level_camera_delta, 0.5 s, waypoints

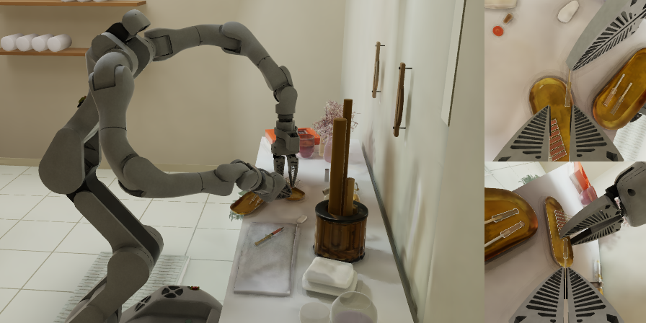R 165 787 1824, 51 50 71, 59 -80 14, 2. L 165 786 1915, 3 100 -9, -96 0 -27, 36. Camera 836, 0 34 94, 100 0 0

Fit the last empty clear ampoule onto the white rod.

R421498502496533521498 L482443516500500500522
